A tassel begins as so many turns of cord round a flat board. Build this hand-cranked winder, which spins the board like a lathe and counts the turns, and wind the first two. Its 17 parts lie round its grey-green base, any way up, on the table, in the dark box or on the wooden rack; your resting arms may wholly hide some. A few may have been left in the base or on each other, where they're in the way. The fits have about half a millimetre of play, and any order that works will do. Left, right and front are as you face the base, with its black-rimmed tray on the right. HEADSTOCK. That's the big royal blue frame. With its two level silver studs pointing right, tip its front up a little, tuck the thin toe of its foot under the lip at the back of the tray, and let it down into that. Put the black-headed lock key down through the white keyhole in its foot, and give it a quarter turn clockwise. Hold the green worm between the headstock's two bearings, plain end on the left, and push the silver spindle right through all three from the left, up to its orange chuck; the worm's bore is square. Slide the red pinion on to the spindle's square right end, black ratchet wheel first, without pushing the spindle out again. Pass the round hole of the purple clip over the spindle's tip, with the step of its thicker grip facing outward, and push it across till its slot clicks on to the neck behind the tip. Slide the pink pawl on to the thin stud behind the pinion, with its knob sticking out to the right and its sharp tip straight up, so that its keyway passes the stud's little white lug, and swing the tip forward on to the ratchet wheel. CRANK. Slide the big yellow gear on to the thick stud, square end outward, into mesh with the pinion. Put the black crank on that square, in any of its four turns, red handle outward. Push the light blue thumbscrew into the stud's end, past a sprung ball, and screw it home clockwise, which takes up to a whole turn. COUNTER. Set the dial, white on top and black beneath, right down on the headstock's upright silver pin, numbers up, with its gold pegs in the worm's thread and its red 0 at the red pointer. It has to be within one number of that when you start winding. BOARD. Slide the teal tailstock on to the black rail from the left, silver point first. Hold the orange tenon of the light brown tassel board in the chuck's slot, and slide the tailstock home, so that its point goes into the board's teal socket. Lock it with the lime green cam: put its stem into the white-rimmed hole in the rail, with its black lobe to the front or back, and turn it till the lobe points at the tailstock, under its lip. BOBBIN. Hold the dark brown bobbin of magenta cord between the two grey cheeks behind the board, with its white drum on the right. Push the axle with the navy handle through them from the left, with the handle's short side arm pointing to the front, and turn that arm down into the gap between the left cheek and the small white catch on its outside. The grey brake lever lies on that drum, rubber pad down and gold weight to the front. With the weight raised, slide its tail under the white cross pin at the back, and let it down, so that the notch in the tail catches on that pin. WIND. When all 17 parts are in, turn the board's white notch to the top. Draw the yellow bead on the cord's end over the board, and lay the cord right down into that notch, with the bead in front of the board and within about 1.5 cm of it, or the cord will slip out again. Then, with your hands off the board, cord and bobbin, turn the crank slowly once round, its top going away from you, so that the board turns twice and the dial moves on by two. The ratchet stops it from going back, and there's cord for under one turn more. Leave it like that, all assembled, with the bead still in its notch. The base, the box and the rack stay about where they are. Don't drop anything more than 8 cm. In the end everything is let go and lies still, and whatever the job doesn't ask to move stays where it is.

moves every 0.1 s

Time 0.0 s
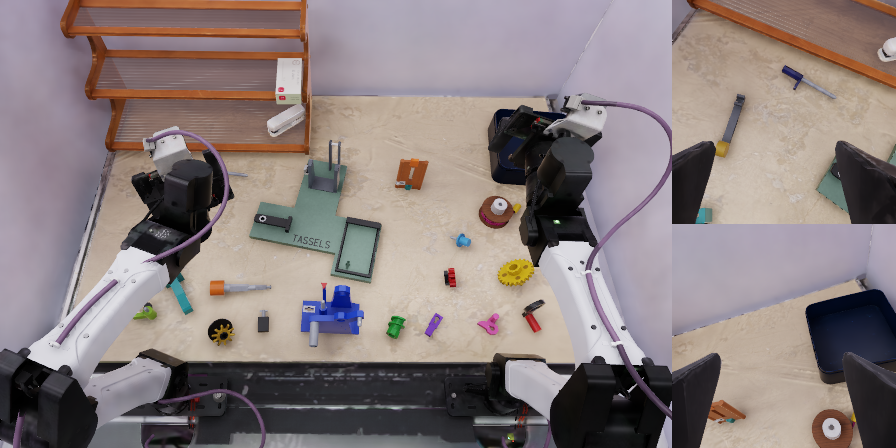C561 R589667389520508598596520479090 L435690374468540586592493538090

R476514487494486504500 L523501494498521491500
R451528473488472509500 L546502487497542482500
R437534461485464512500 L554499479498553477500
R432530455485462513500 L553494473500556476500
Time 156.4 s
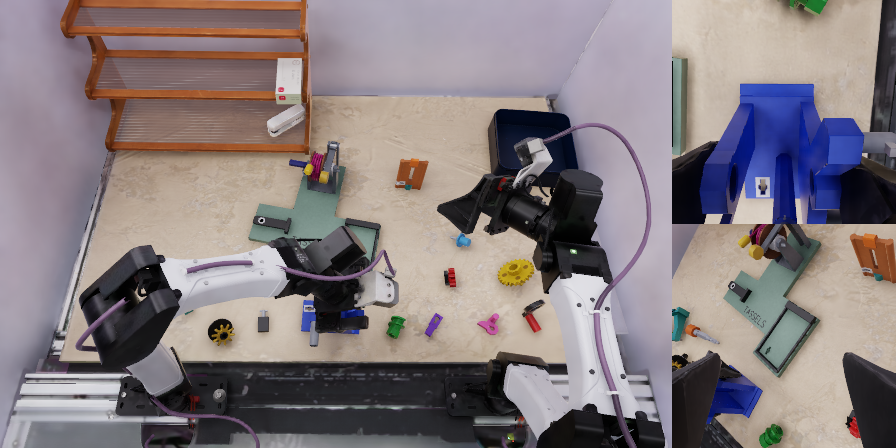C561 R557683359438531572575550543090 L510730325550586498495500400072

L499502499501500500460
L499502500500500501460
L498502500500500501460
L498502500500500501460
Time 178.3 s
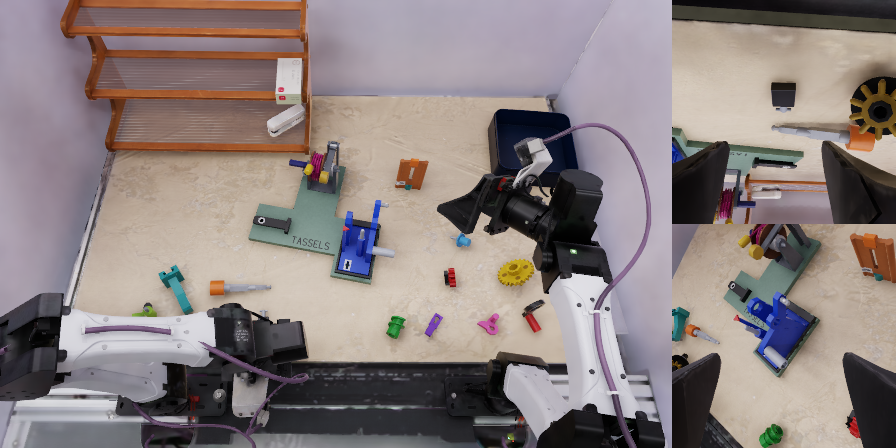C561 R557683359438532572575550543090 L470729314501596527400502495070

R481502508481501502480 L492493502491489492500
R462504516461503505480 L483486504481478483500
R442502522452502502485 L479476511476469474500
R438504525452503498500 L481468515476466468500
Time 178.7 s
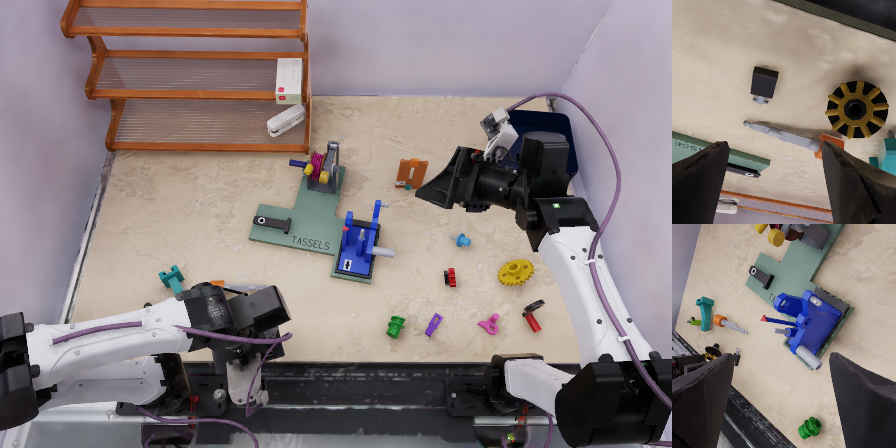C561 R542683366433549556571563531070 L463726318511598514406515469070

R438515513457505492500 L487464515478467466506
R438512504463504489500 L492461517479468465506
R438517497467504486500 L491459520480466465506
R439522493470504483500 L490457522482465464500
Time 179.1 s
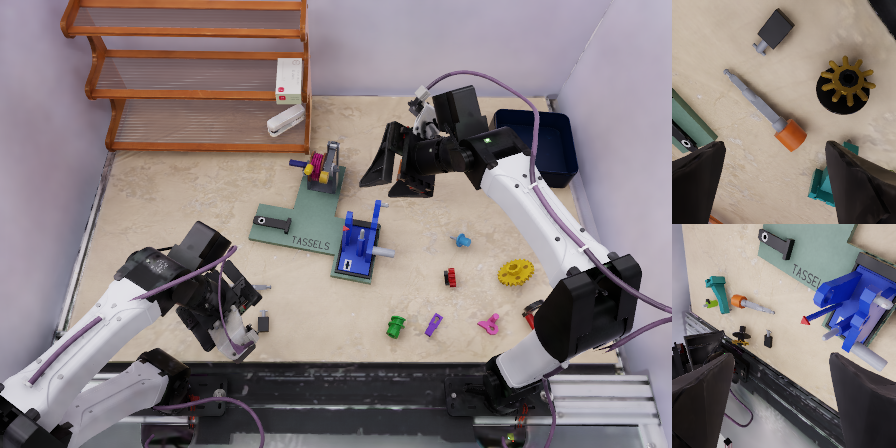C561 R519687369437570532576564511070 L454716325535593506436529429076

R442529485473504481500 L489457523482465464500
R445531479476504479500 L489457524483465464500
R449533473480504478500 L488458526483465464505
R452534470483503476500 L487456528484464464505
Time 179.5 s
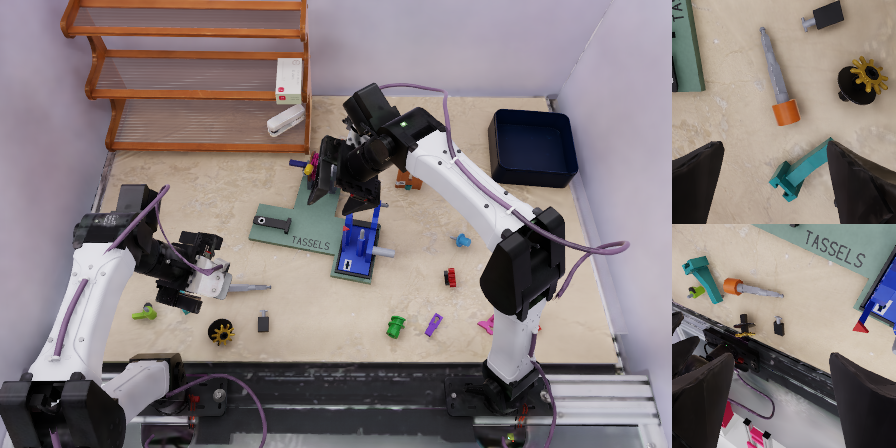C561 R497697363450586513586550501070 L445707334558581510480525405079

R457536464486503475500 L485455530485462464505
R460537460488502475500 L484453532485461465500
R467539455491502474500 L482454532484459464500
R472540452493502473500 L480454533482458464500
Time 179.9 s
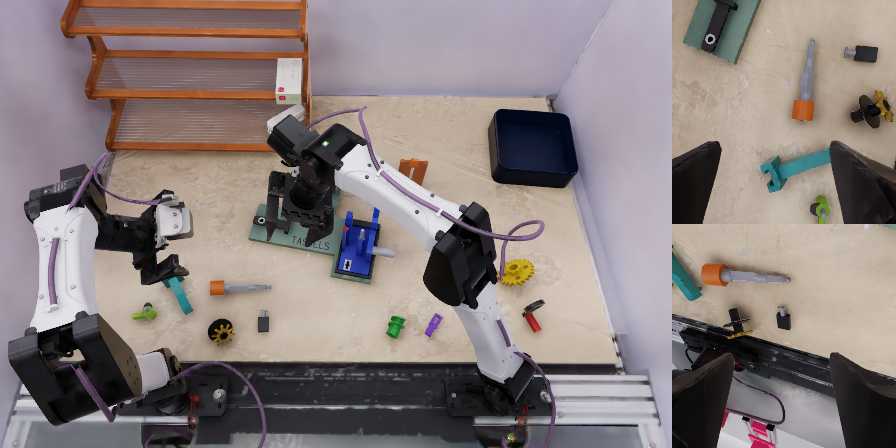C561 R479709351468595501595532500070 L437698344572565524524510403082

R478541449496501473500 L479454532481456463500
R483541447498501472500 L478454531479455462500
R483542444500499475500 L475454533480455462506
R481541444502496479500 L471455536481455463506
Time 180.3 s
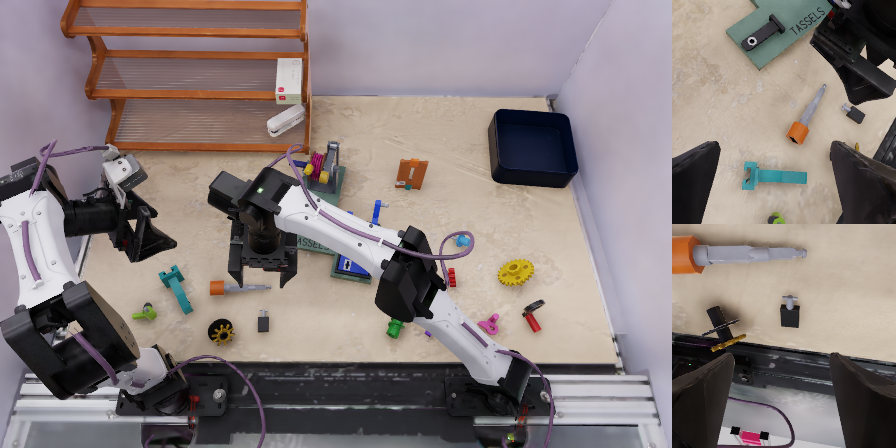C561 R467723333487599498599513504070 L428689352574551545561478424085

R493528462502498484500 L469456537486459468507
R505513481502500488500 L468457536490462472500
R516500499502503491500 L477465527496474480500
R518493510503504494500 L485471520501484487500
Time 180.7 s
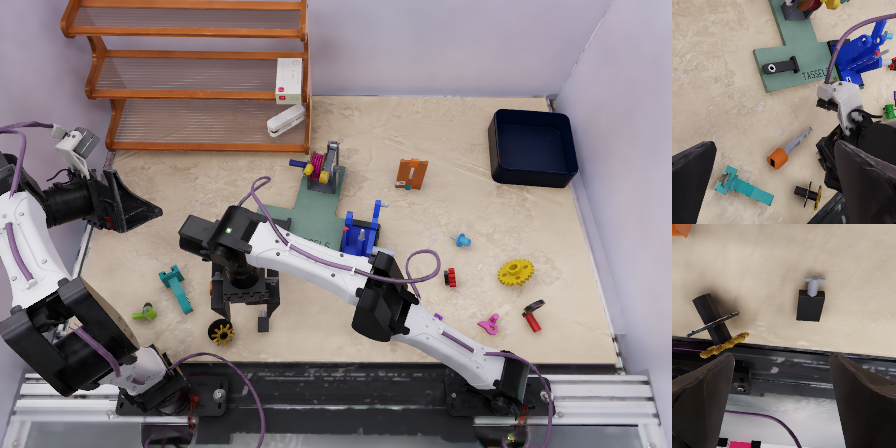C561 R462730323495600498599505509070 L421683359566543561575452454089

R516493511503504495500 L493476513504492493500
R514493508502503496500 L496478510506496496500
R509488507502502498500 L496480508507498498500
R507487504 L496480507508499499500
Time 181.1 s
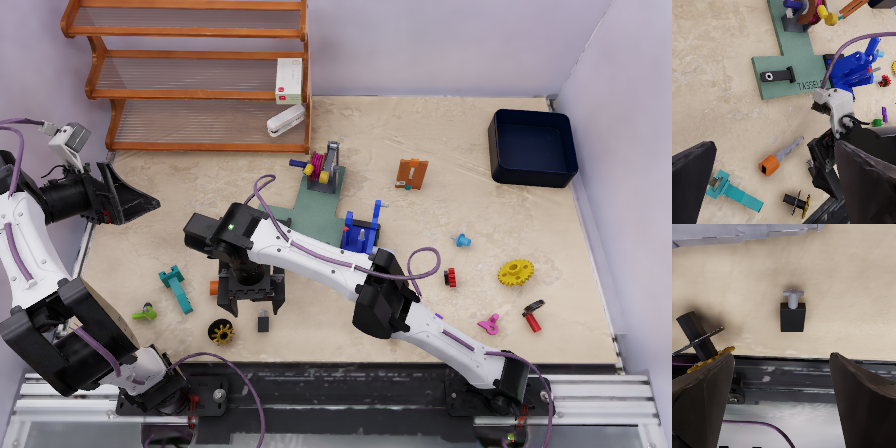C561 R465730325500600499600501506070 L420681361565541564574447458089

R504487501 L497483506508499500500
R501494499 L498488504506499501500
R500497498 L500494501503500501500
R498497499 L500498500
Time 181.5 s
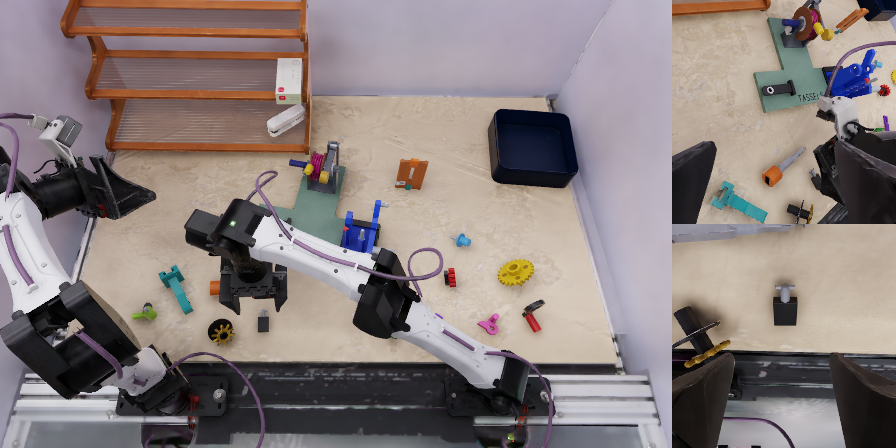C561 R467729326501600499600499506070 L419677362565537567574450456089

R498497499
R497497500
R497498500
R498499500 L500502499
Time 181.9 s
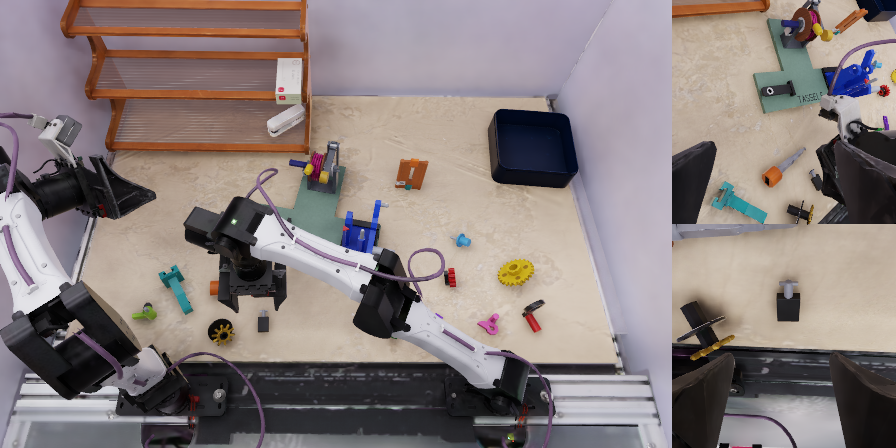C561 R466727326498600500600502506070 L419677362565537567574450456089

R500504499 L500502499
R501507499
R500505499
R498503500
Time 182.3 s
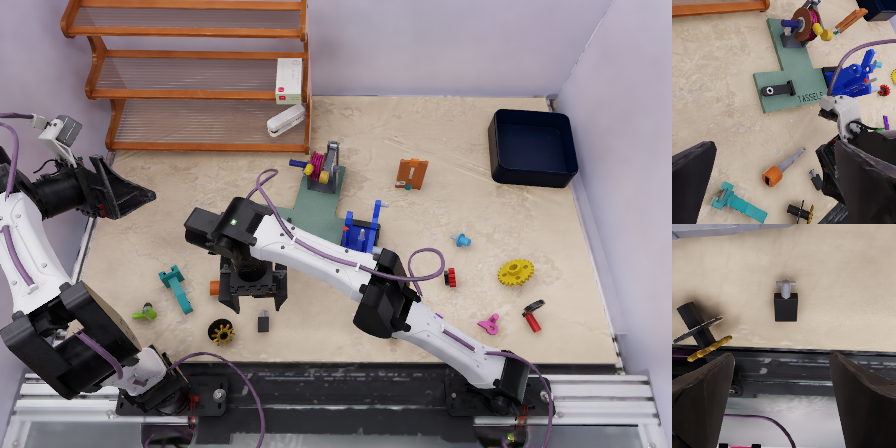C561 R467727326500600500600500506070 L419677362565537567574450456089

R498503500
R500507499501500500476
R503512498501501499476
R503510498501501499482
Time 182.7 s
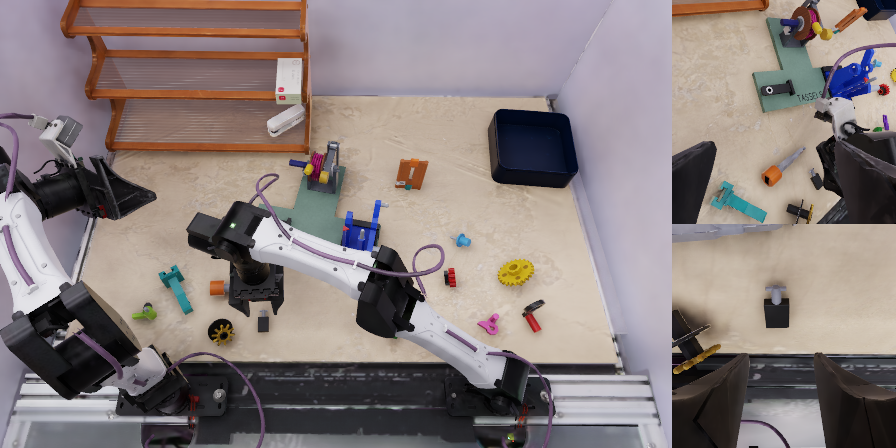C561 R469731325504600498600496506047 L419677362565537567574450455089

R496500503502501503500
R492494505503501505500
R494494504503501503500
R493505504503501504500
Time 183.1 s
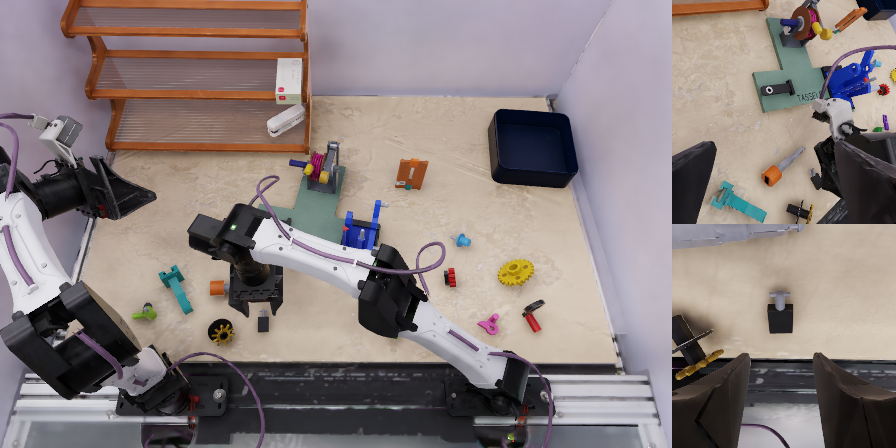C561 R468732325502600499600498505046 L419677362565537567574450455089

R491514505503501504500
R491519505503500505500
R490519505503500504500
R493517504502500503500
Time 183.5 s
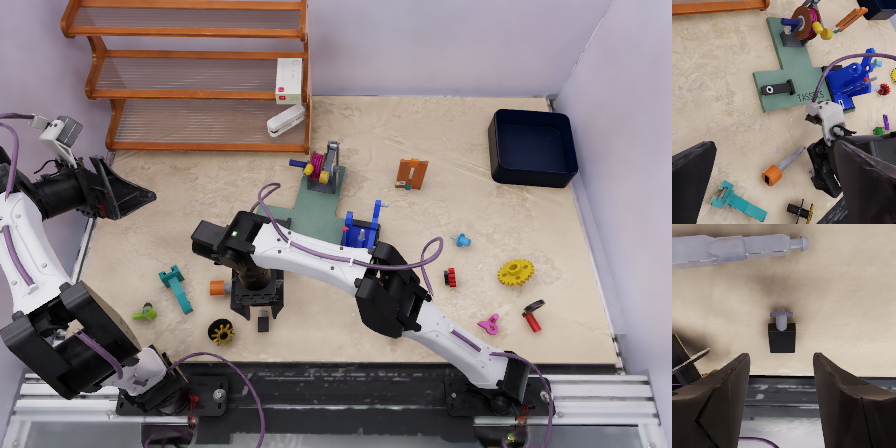C561 R467737325501600500600499505046 L419677362565537567574450456089

R495512504502500502500
R498512502
R500510502
R502509501
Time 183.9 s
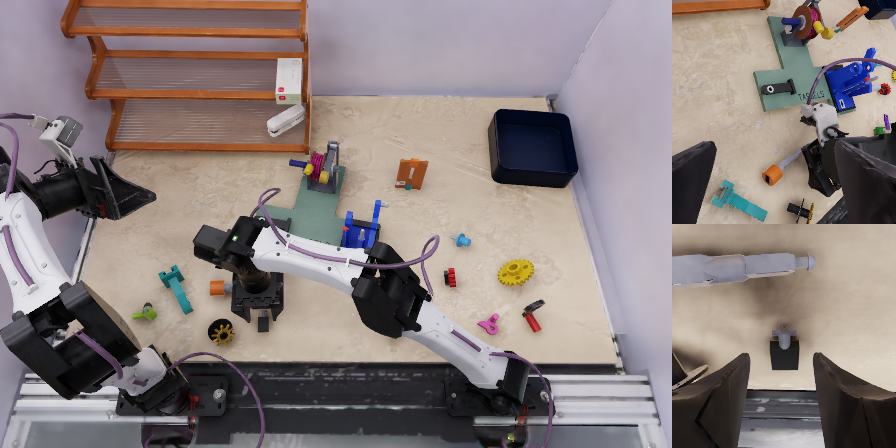C561 R467742325500600500600500505046 L419677362564538567575450456089

R501507501501500500500
R502506501
R500504502
R501504501
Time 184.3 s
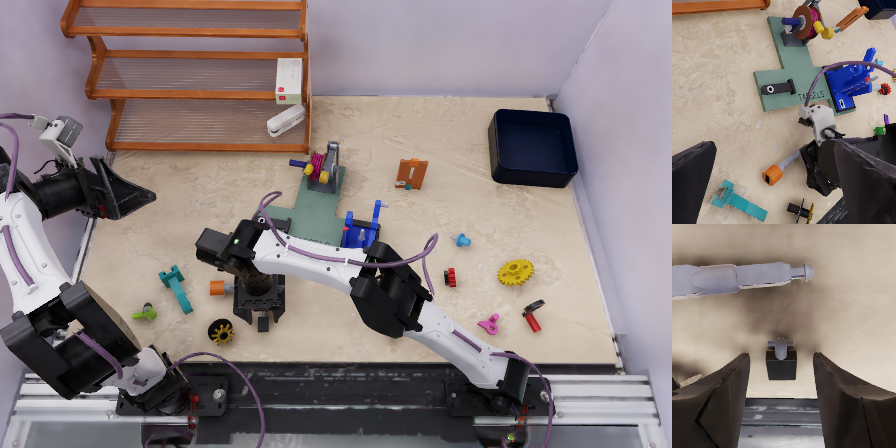C561 R468744325501600500600499505046 L419677362564538567575450456089

hold
hold
hold
hold
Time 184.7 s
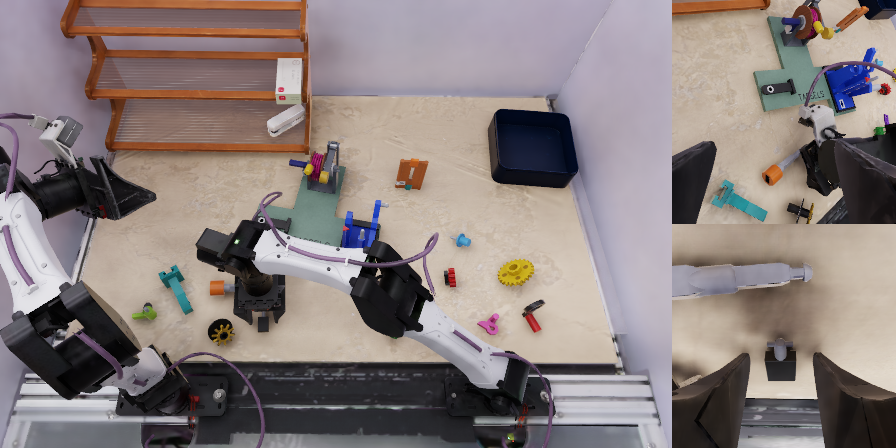C561 R468744325500600500600500505046 L419677362564538567575450456089

hold
hold
hold
hold
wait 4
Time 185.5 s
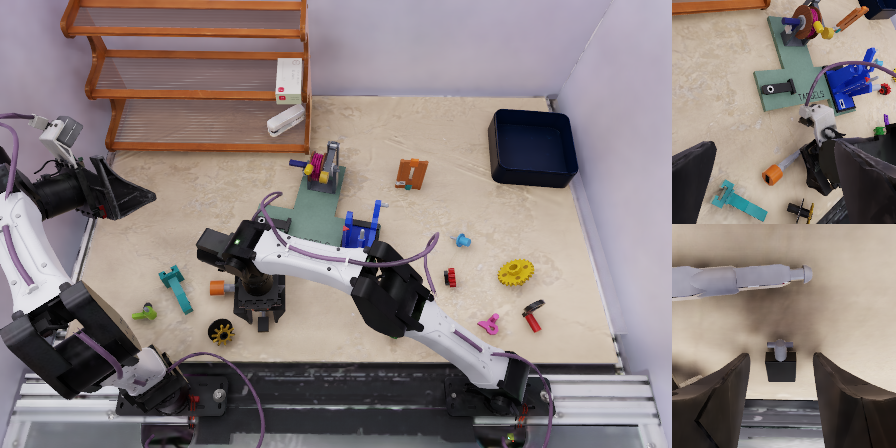C561 R468744325500600500600500505046 L419677362564538567575450456089

hold
hold
R501500500500500499460
R501500501500500499460
R500500500499500499466
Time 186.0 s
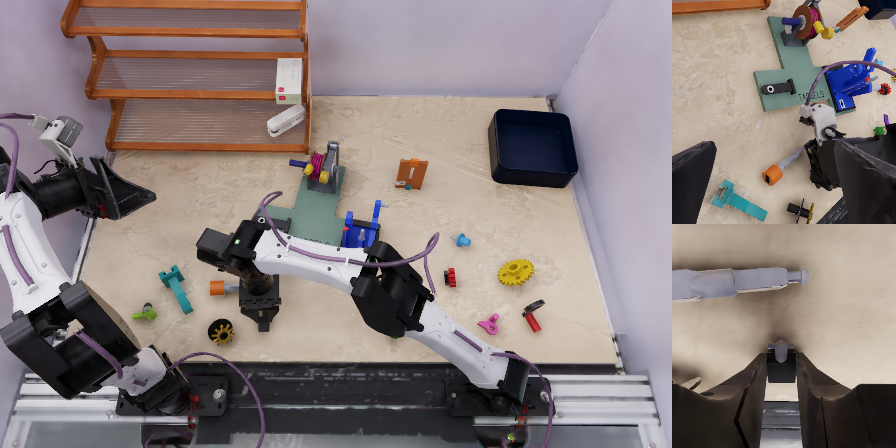C561 R468744326501600501600499505021 L419677362564538567575450456089

R499500499499500500480
R499500499499500500480
R498500499499500500480
hold
hold
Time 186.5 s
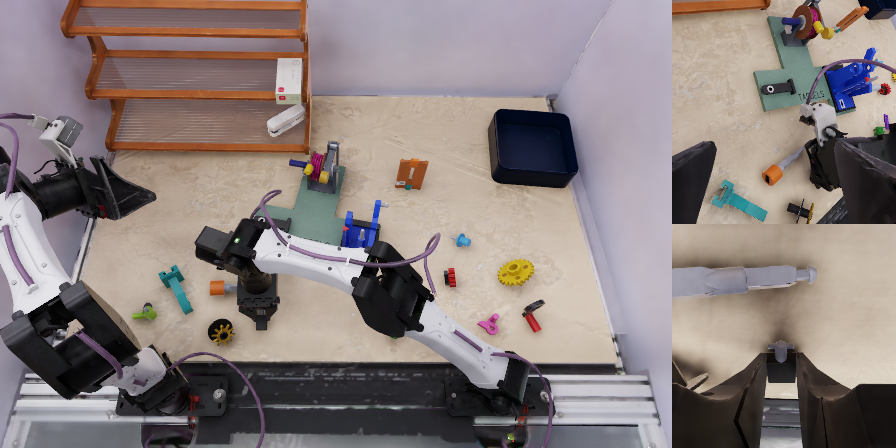C561 R466742326498600502600501505021 L419677362564538567575450456089

R502504498
R504507497498500497490
R504507497498500498490
R503506497
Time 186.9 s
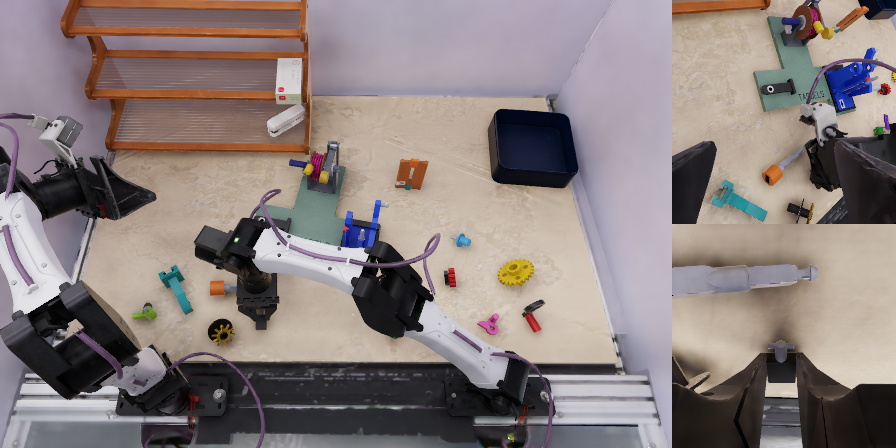C561 R467742326499600502600501505021 L419677362564538567575450456089

R503505498
R502505497
R502505498
R502505498
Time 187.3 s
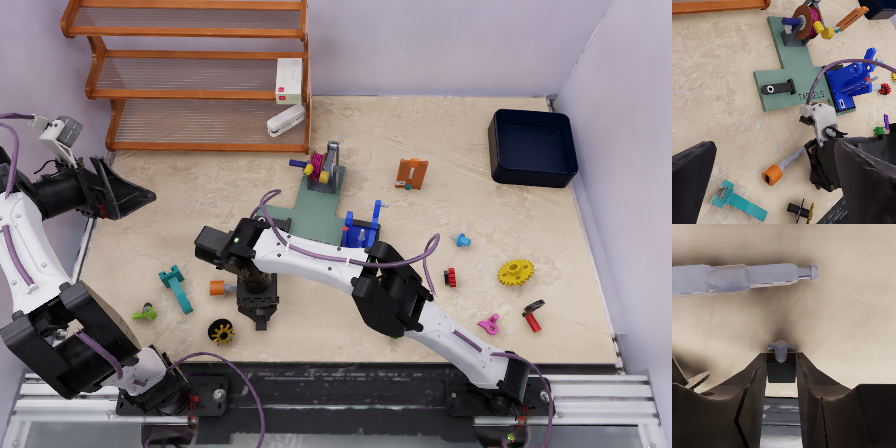C561 R467743326499600501600501505021 L419677362564538567575450456089

R502505499
R502503499
hold
hold
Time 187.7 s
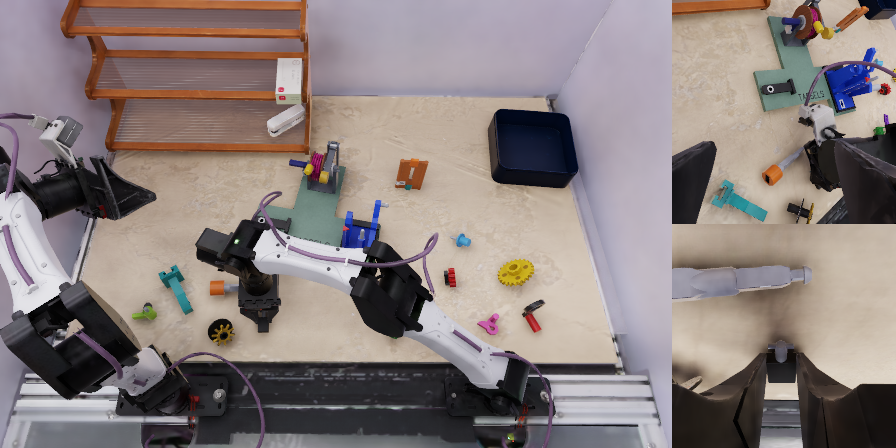C561 R468744325500600500600499505021 L419677362564538567575450456089

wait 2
R505488498499500498490
R510478496499500496490
R506459500497503500490
R500441504495506505490
R503426512485517513490 L517493508501486500493
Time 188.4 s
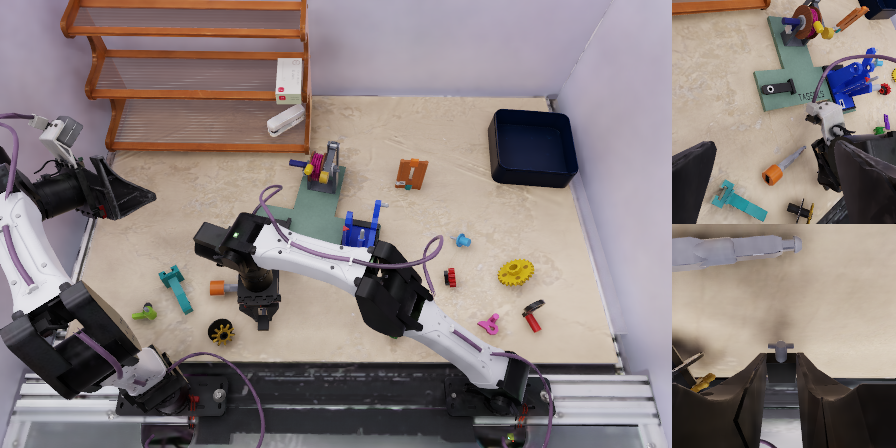C561 R468736325500600497600500503021 L419677362564538567575450457089

R514420518475527517490 L534486515501473501493
R529418525469534518490 L554484512503465504485
R533409530469537520490 L561473512507461507490
R529405529470536523490 L558474515509458504485
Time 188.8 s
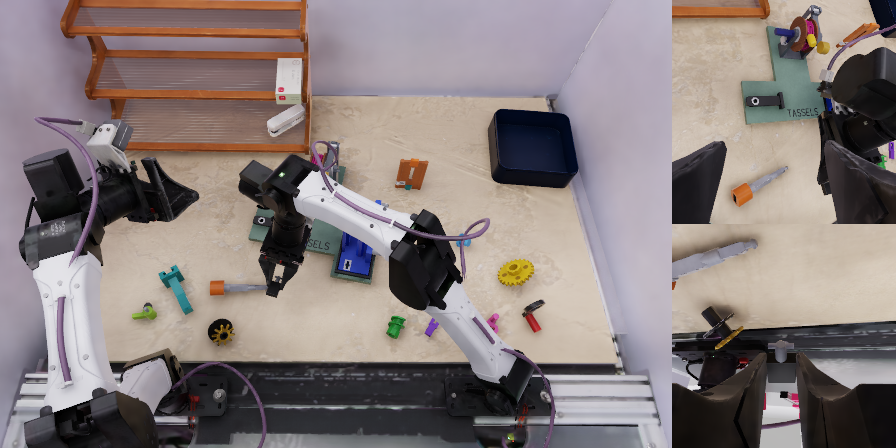C561 R477719338481595476594510467021 L441674360550540577584457468073

R525406525471534524490 L551479517508456501491
R524414524469532526490 L546485520507454500485
R526419525468531527490 L549488519507453501491
R527424528468530530490 L557485514510454503485
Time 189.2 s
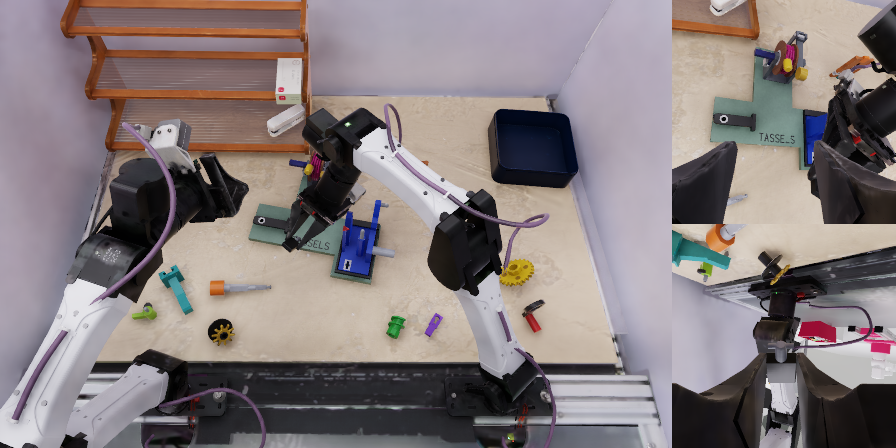C561 R486701349452580464574514434021 L462671360532540586590460484057

R529425533469530532490 L565477510513454504491
R529427537471529534490 L571468507516455505485
R528428539473528535490 L576463503517457505491
R530436538476527533490 L583464501516461505485
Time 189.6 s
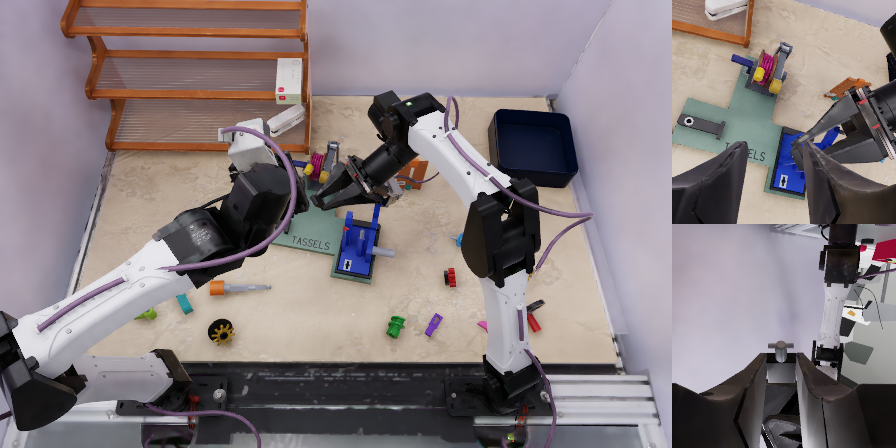C561 R498689363424555464545504411021 L489668361511538592594467503041

R533444535479527529490 L584472500513466506491
R522452522487518522490 L542483502511473506493
R510456511495510517490 L498490502509479505500
R499460503501503513490 L467489501508484505500
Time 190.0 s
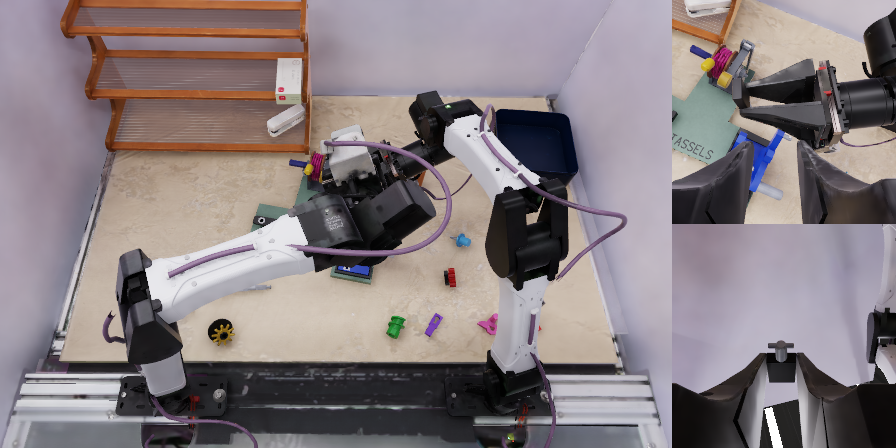C561 R507684372411538475524494403021 L513667360493535594594471518033

R495467497502500510490 L468481502508488502500
R496470494502499508490 L476480502507492501500
R497471493502499508490 L480481502507493500500
R497474493503499507490 L483483502506494500500
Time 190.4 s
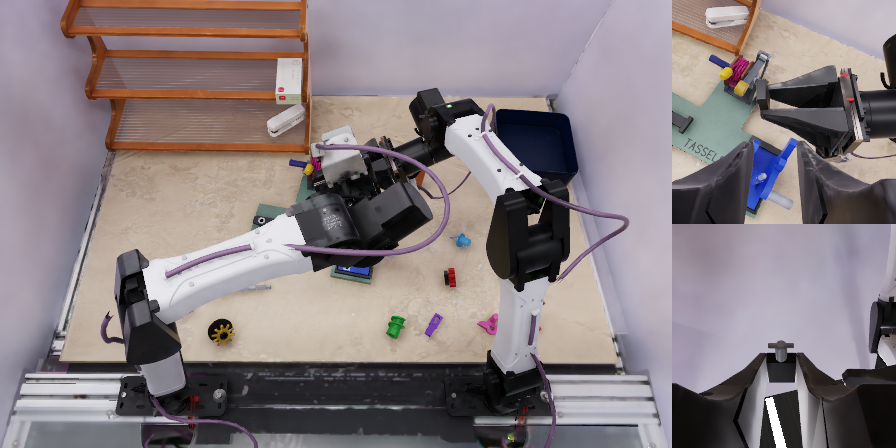C561 R506680372409534476524494403021 L509666360488532594593471522033

R497480495503499505490 L487485502505496500500
R498489497502499503490 L492491502503497500500
L497497502
R500504503
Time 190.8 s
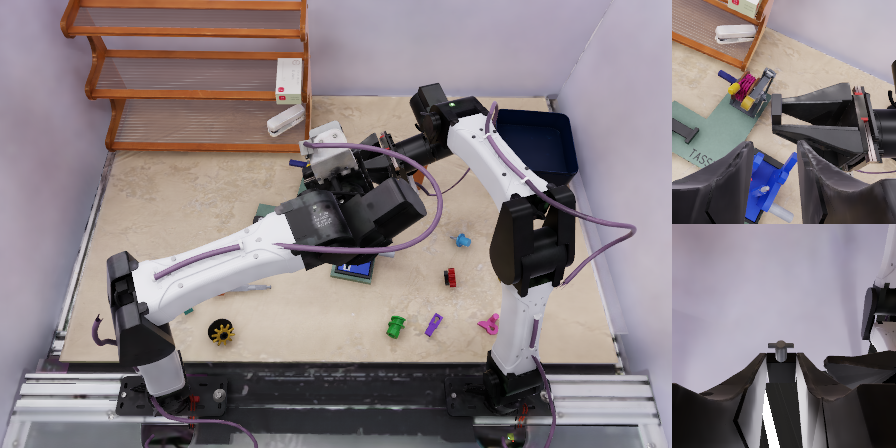C561 R506675370408531476525498403021 L506661360484528595592469524033

R500504503 L502504501
R500504503 L503504500
R500504503 L503504500
R500505503 L503504500
R500506503 L503504500
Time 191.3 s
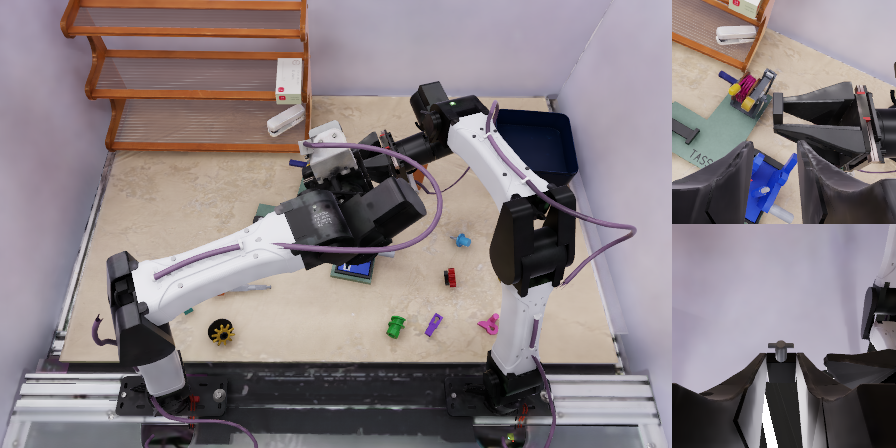C561 R506674370408530476525499403021 L505661361484528595592469524033

R500507502 L503504500
R500507502 L503504500
R501505501 L503504500
R501503501 L503504500
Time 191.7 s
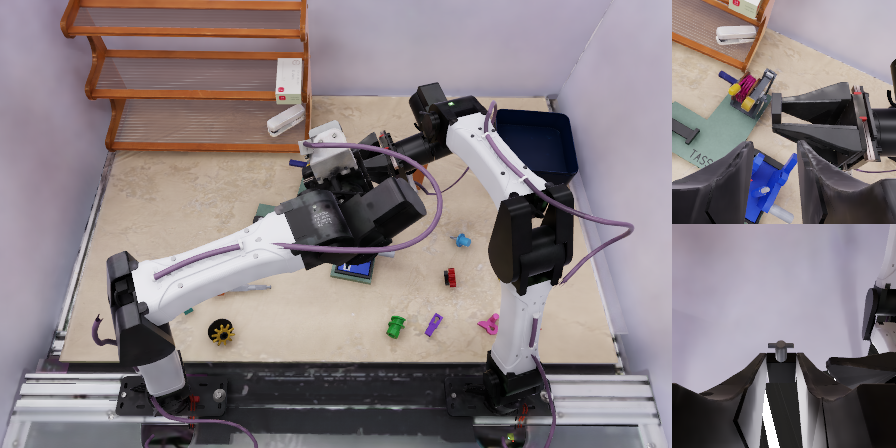C561 R506675371408531476525498403021 L505661361484528595592469524033

R501502500 L503503500
R501502500 L503503500
L502503500
L502503500
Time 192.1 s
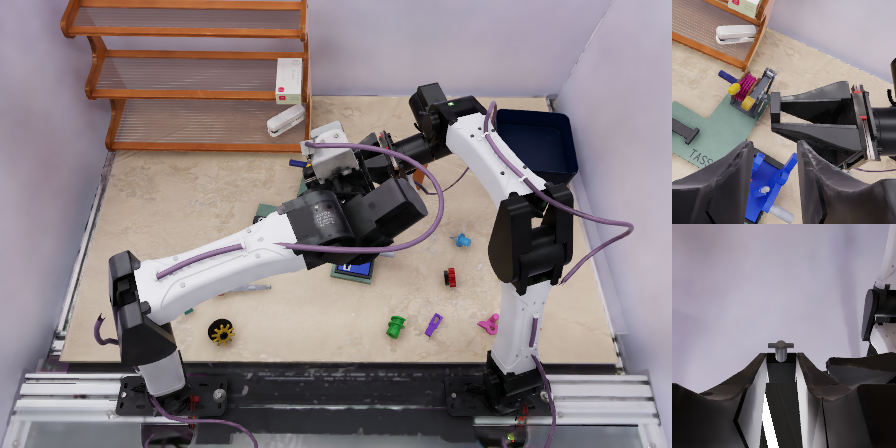C561 R506675371408531475525498403021 L506662361484528595592470524033

hold
hold
L502502509501501500500
L502502516502501499500
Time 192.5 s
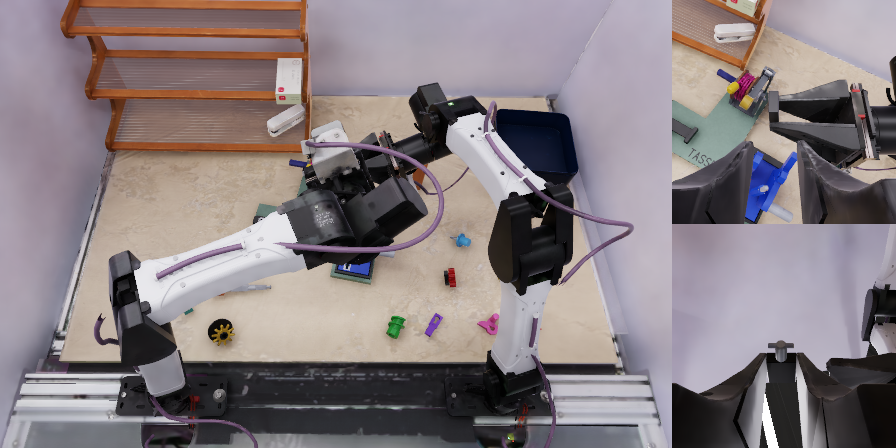C561 R506675371408531475525498403021 L506662361485528595592470524033

L502503520
L499504519
L498501514
L498502511501501500500
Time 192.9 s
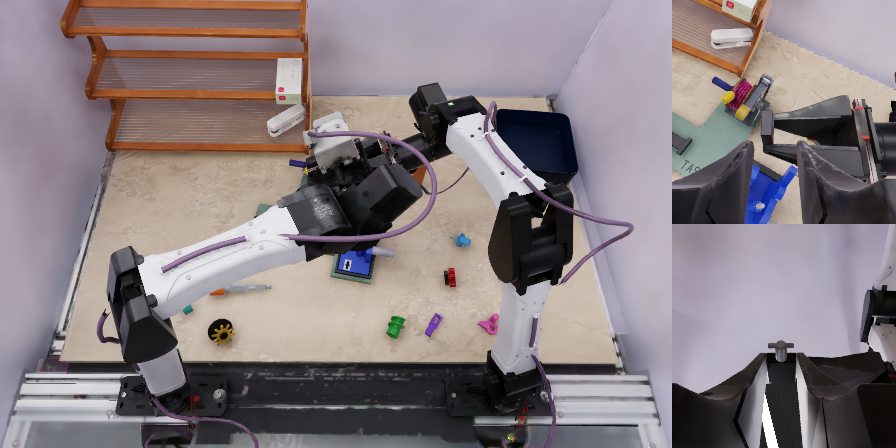C561 R506676371408531476525498403021 L506665367484528595592470524033

L496501509
L496498506
L495500506
L494500505500500500500
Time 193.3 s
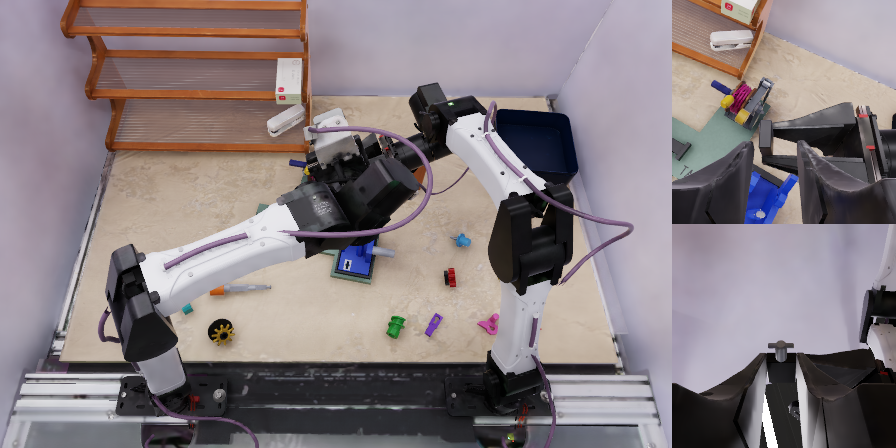C561 R506676371408531476525498403021 L506666370484527595592471524033

L493500506
L493499504
L495498502
L496498499
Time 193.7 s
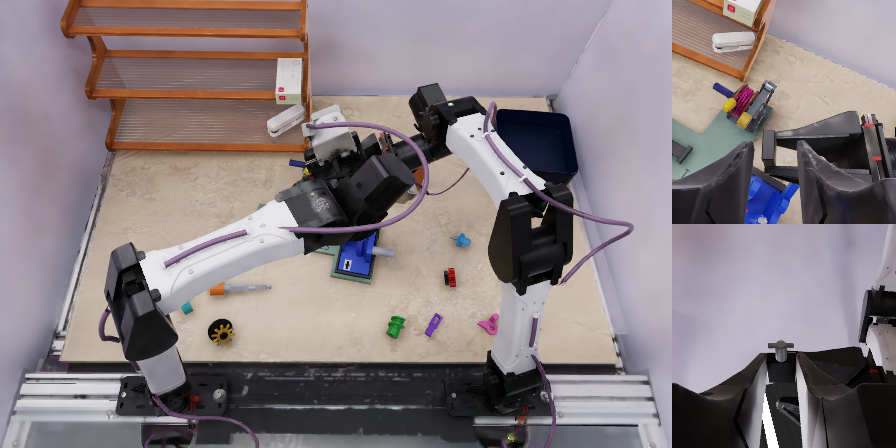C561 R506676371408531475525498403021 L505666371483528595592471525033

L497497498
L497497498
L496497498
L497497498
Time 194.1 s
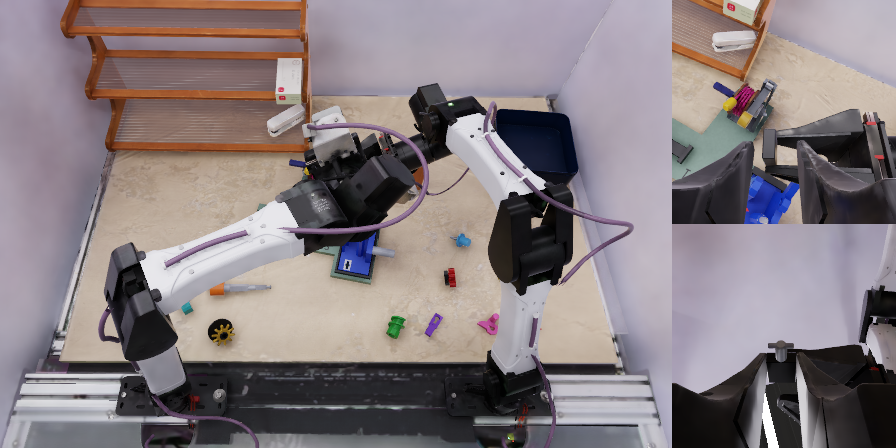C561 R506676371408531475525498403021 L505667371483528595593472525033

L497495498
L497494499
L498495499
L499499500
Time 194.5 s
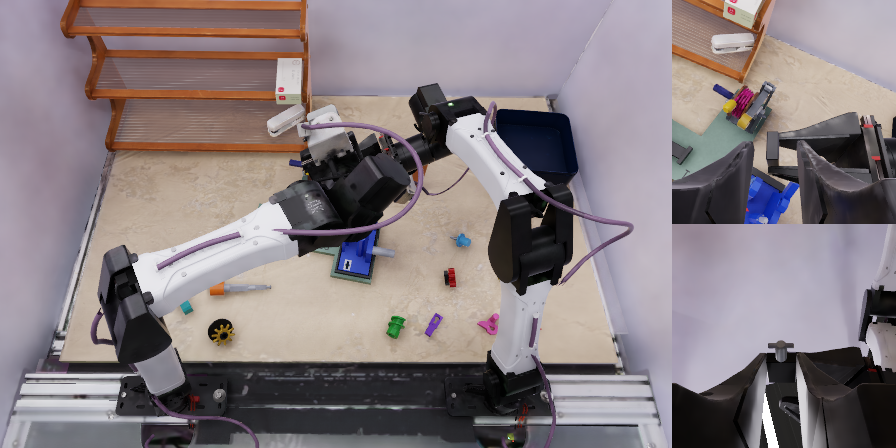C561 R506676371408531475525498403021 L504665371484527595592470524033

hold
L501503501
L501503501
L501503501
L501503501
L501503501
L501503501
L501503500
L501503500
L501503500500499501467
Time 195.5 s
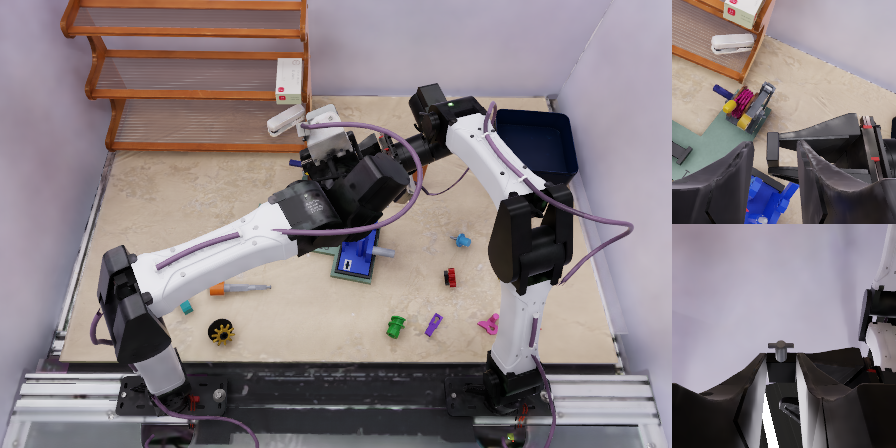C561 R506676371408531475525498403021 L504665371484527595592470524028

L501502500500499501467
L501502500500499500478
L501502500500499500493
L501502500500499500493
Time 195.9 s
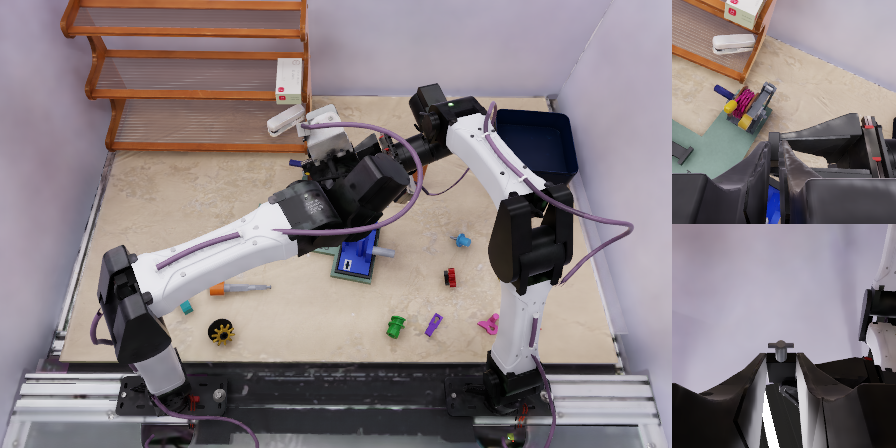C561 R506676371408531476525498403021 L504665371484527595592470524008

L501502500500499500493
hold
R500498500
R499497500
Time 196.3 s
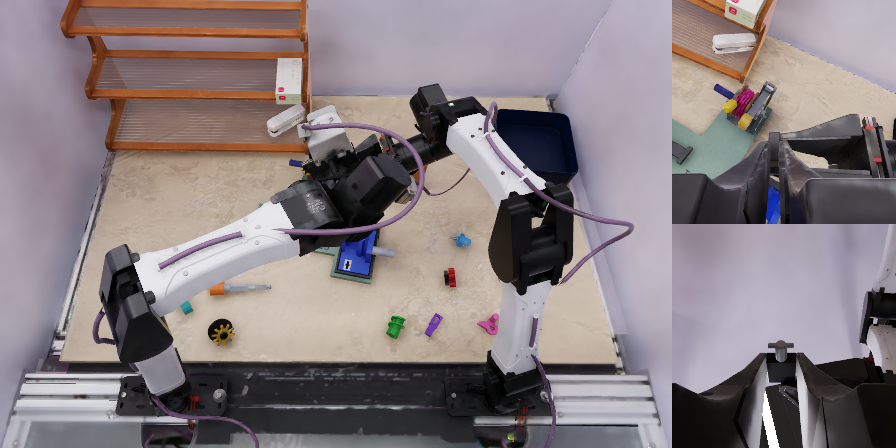C561 R506677371408532476525498403021 L504666371483527595592470525008

R499497500
R499497500
R499497500
R499497500
R499497500
R499497500
R499497500
R499497500
R499497500
R499497500
R499497500500500501526
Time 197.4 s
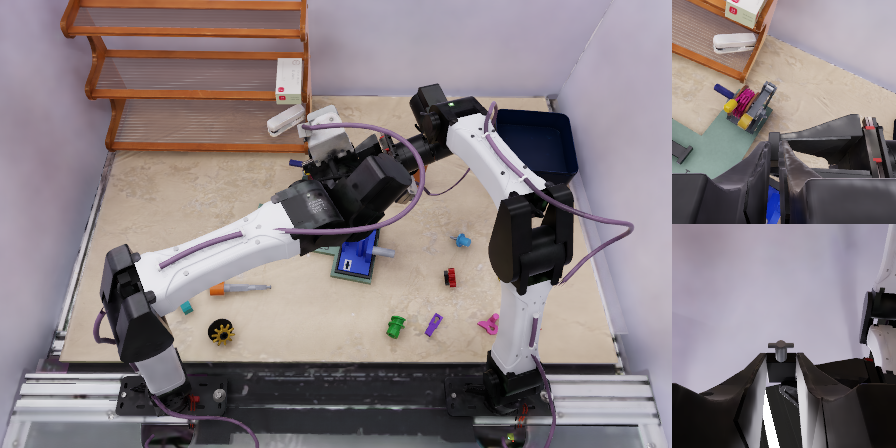C561 R506677371408532476525498403021 L504666371483527595592470525008

R499497500500500501526
R499497500500500501524
L500496500
L499494500
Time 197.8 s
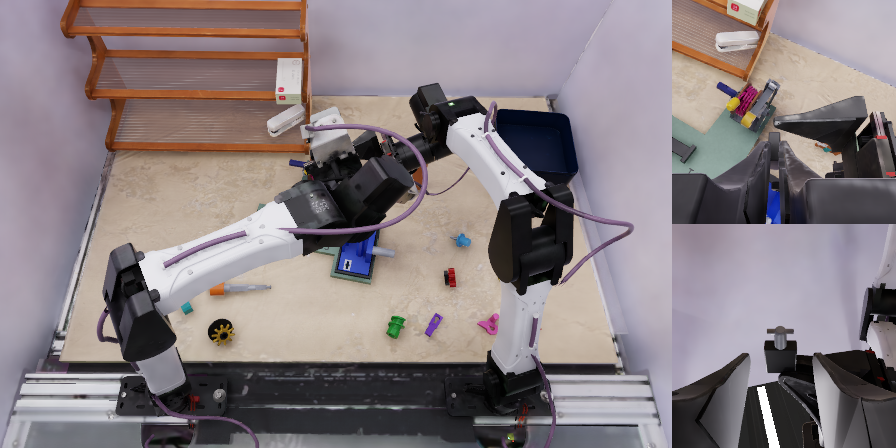C561 R506675371408530476525498403046 L504667371482528594593472526008

L499494500
L499494500
R509499498499499499500 L499494500
R517498496499498498500 L500494500
